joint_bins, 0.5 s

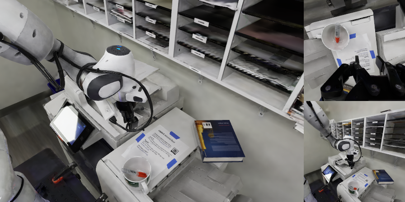R joints -16 -10 12 -151 6 145 9, 433 -33 227, 5 3 -100, 33 94 4, 47. Camera 46 -489 864, 57 49 -65, 65 -76 0

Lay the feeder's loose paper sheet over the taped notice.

199 197 95 188 156 182 223 134
